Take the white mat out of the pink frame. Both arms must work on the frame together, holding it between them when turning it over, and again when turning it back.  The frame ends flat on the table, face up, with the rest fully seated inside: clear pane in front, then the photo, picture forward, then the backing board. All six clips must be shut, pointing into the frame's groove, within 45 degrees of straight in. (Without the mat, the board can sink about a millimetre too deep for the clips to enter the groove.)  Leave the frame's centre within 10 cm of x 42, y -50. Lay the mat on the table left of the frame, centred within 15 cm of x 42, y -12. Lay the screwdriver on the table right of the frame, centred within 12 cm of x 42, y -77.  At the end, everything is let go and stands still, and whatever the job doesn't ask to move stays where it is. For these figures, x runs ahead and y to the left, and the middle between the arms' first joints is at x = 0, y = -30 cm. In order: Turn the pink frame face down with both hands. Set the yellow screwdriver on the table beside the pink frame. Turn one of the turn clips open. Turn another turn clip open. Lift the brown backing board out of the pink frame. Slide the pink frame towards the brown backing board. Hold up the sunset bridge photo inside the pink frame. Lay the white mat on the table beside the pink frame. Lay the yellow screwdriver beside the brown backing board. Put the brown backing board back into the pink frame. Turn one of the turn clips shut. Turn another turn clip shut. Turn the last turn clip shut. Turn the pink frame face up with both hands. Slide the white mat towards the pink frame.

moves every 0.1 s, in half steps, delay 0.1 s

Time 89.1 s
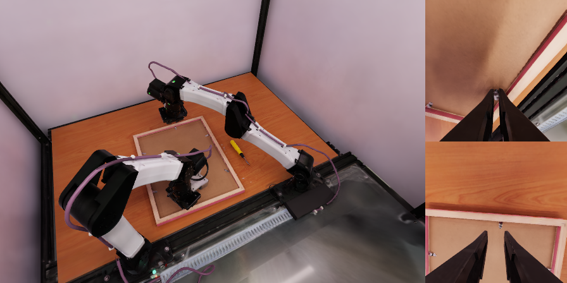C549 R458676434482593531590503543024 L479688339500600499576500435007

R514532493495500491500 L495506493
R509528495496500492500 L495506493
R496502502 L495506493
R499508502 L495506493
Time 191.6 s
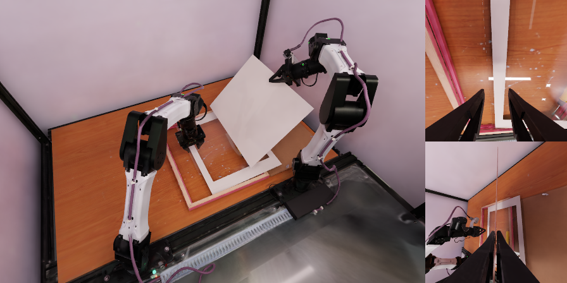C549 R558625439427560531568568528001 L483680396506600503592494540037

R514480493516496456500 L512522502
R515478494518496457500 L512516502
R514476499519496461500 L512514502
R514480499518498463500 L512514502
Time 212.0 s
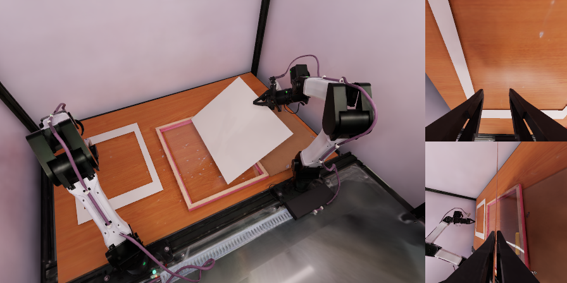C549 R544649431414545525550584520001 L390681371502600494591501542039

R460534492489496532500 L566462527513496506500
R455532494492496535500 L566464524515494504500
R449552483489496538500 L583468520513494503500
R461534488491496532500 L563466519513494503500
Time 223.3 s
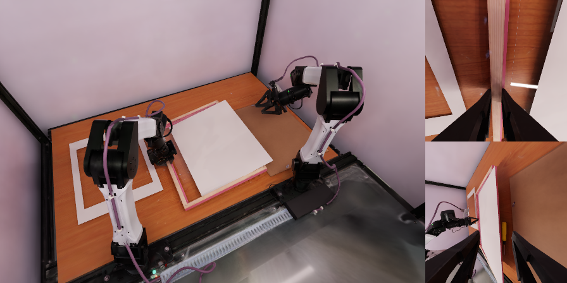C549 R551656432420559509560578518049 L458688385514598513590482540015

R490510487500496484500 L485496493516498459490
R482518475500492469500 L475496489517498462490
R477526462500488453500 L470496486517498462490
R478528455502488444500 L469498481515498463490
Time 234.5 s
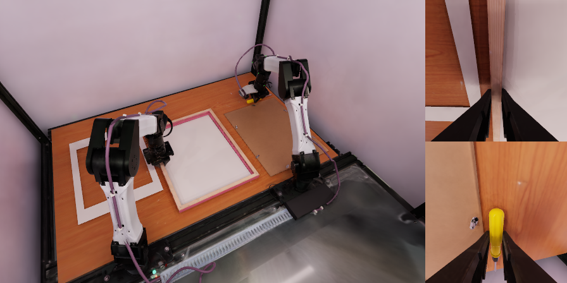C549 R557690488492598518459480589018 L452688383497600504590501544015

R493496505502494504490 L491500498
R496498502 L491500498
R496496502 L491500498
R499496502 L493500496
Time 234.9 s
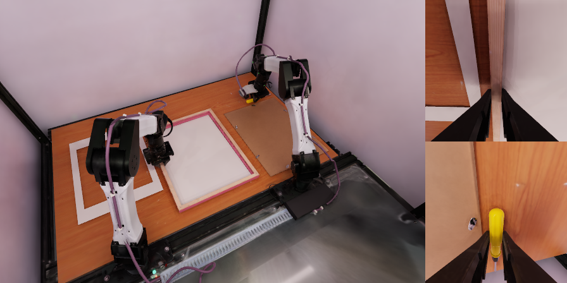C549 R556690488490598519457479588018 L452688383497600504590501544015

R499496502 L494502498
L494502498
L494502498
L494502498
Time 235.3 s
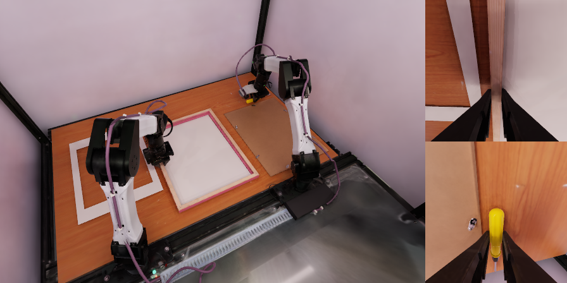C549 R556690488490598519457479588018 L452688383496600504590501544015

L497502497
hold
hold
hold
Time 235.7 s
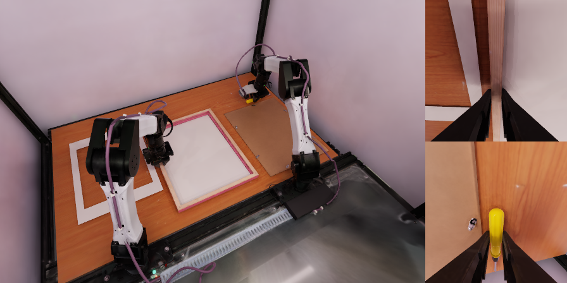C549 R556690488490598519457479588018 L451688383496600504590502544015

hold
hold
hold
hold
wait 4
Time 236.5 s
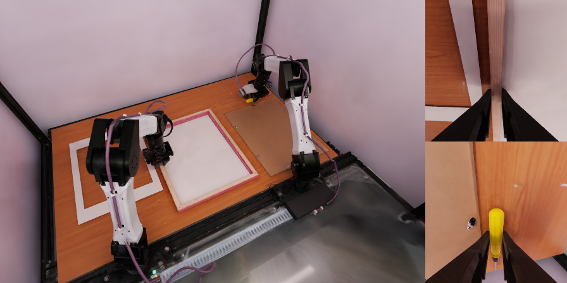C549 R556689488490598519457478587018 L451688383495600504590502544015

hold
R501500498500500500515 L500500497498500499514
R501500498500500500515 L500500497498500499512
R501500498500500500514 L501500498500500497511
L525498508503502484500
L534498513505502478500
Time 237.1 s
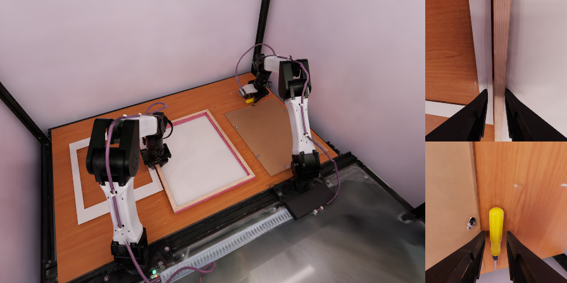C549 R556689488490598519457478587032 L447688381486599502589512544026

L537498512504502477500
R501478498 L535476511504502477500
R500456500 L534454513504502480500
R500434500 L529430512504502483500
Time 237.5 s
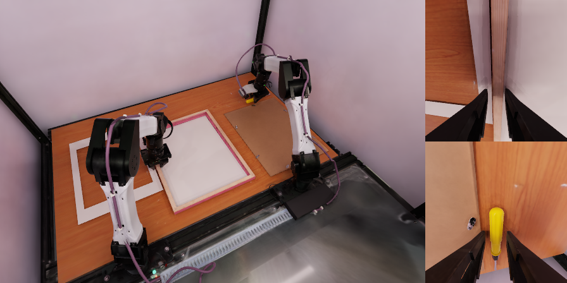C549 R556689488490598519457479588032 L448688380487599501589511544026

R500414503 L527410515506502484500
R523430485497516500500 L547420516511514483500
R545450468492530501500 L569438514514528483500
R555468460489540501500 L596462513514538483500
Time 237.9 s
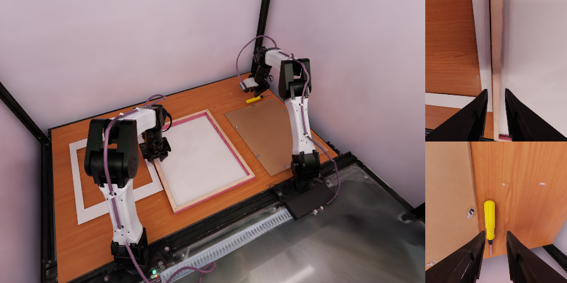C549 R556681489490598520458478588032 L449680382489599503590509543026

R555474463490544499500 L615476516513540482500
R543476471493542499500 L618482518513538482500
R534480471493540499500 L617484522515534482500
R533482473493540499500 L616484530515534482500
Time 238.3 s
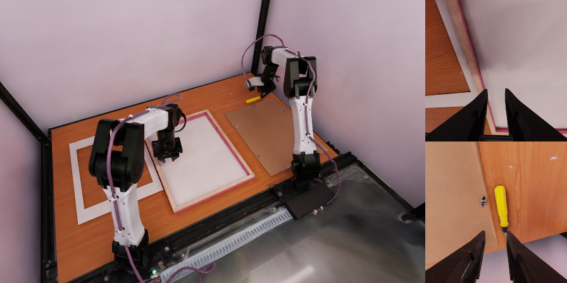C549 R564679485493598516475483595032 L462678381490599506596508525026

R534482471493540499500 L617484535517532480500
R539480472493540499500 L620486538517534480500
R540480471493542499500 L621492536515534482500
R539478472494540500500 L622498532513534482500
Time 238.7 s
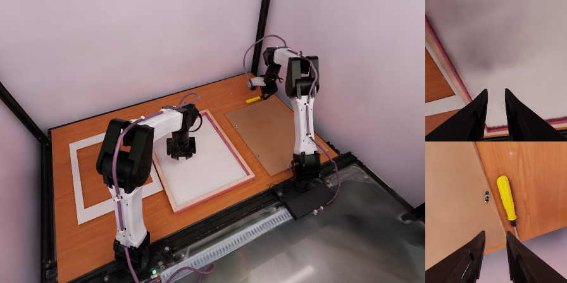C549 R568680483495599513492487599032 L475677384493599513599505510026

R536480470494540500500 L623498530513534482500
R536480470494540500500 L624494533514534480500
R536480473493540499500 L622492532513534482500
R536482473493540499495 L625492532513534482500
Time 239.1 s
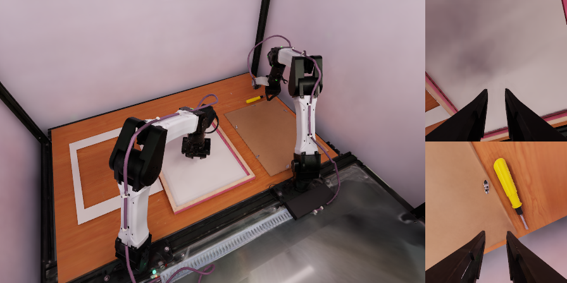C549 R573679480497599511509490599032 L489678386497598517600504495026

R537482471493540499495 L626494530511536481500
R536482470493540499500 L624494526511536481500
R536482470493540499500 L624494523510536482500
R536480470493540499500 L626492525510536482500
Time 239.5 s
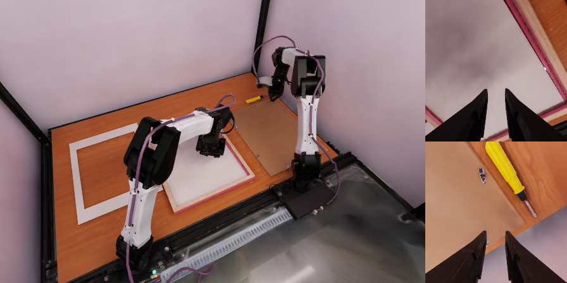C549 R578680478498600507526493596028 L503679389501598522598503480026

R534480469493540499500 L627492523510536482500
R534484469493540499500 L627492520510538482500
R533486467493540499500 L626494517510538482500
R531488469493540499500 L624492518510538482500
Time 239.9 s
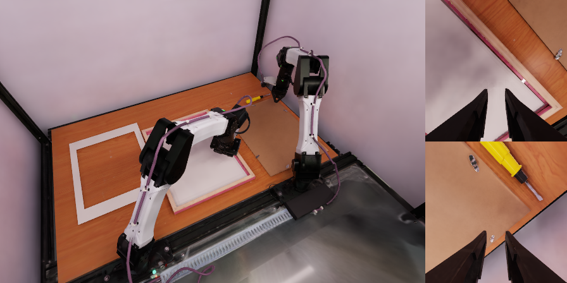C549 R583680476498600504543497590028 L518679391506597525594503465026

R537506466493538499500 L626492517507538482500
R544520464493536499500 L623492515507538482500
R546530463493534499500 L616492511506536484500
R536520478498526499500 L589496499502530486500
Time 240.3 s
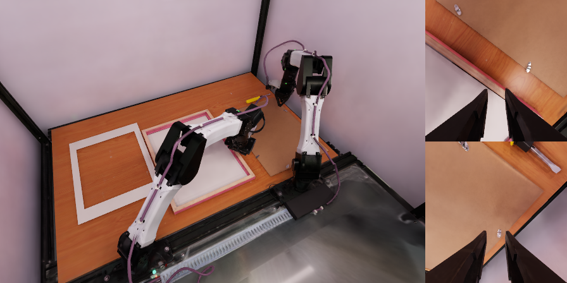C549 R589683470498600498557503582028 L533680395512595530587504451026

R522504495504516498500 L575504495500528487500
R509494502505508497500 L565512494499526489500
R503488503505506497500 L562514497500524487500
R502488501504504498500 L562512497499524486500
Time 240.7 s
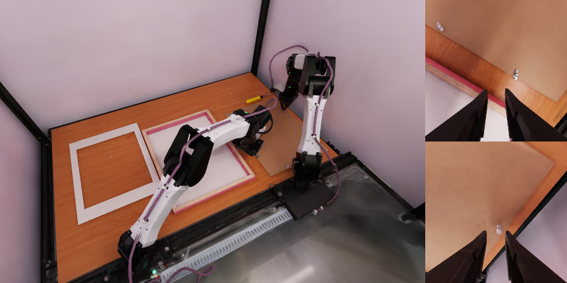C549 R593686468498600496564504577028 L540682396515594530582506443026

R500488500 L559508495500522484500
R500488500 L561500499501520483500
R501488498 L560496500503518481500
R500488500 L561496502501518480500
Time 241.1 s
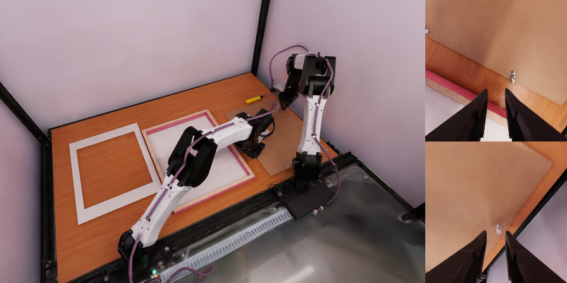C549 R593686468498600497565504576028 L542685396515595529578507438026

R502492501 L563498503501518480500
L558496502501516480500
L554492501501514480500
R498504499 L551488498500512482500
